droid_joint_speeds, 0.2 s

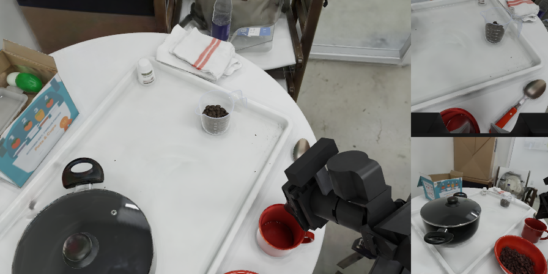R joints -26 65 25 -3 -6 -7, 257 -112 100, 69 -23 -68, -29 -96 2, 32. Camera 268 206 776, 27 -45 -85, -85 -52 0

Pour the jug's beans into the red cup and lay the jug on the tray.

[0.38, 0.98, 0.49, 0.91, 0.64, 0.47, 0.26]
